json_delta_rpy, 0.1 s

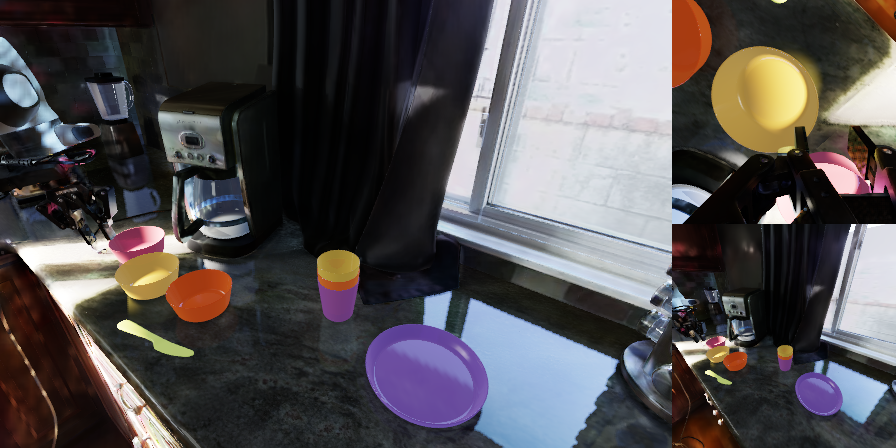R 373 336 128, 16 -15 -98, -68 70 -22, 36. Camera 209 -399 480, 68 56 -47, 64 -77 1

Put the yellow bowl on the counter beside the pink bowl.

{"arm": {"position": {"x": -0.3, "y": 0.3, "z": 0.2}, "grip": 0.41}}
